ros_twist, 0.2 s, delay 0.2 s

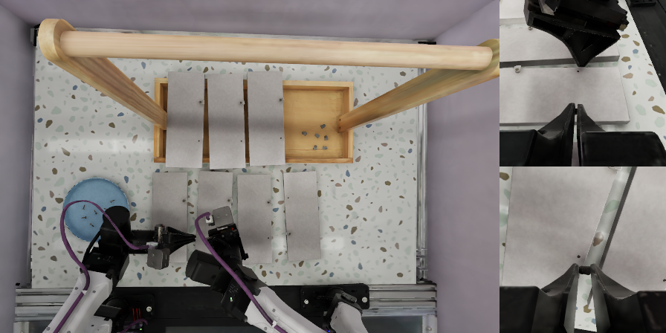R 189 -5 50, 43 9 -90, 24 -97 2, 13. L 197 94 73, -8 -98 -18, -100 7 2, 4. Camera 378 -20 900, 1 -6 -100, -2 -100 5

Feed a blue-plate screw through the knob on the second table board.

right_twist: {linear: {x: 0.009, y: 0.020, z: 0.000}, angular: {x: 0.01, y: -0.01, z: -0.10}}
right_gripper: {position: 0.007}
left_twist: {linear: {x: 0.002, y: 0.000, z: 0.000}, angular: {x: 0.00, y: 0.00, z: 0.00}}
left_gripper: {position: 0.000}
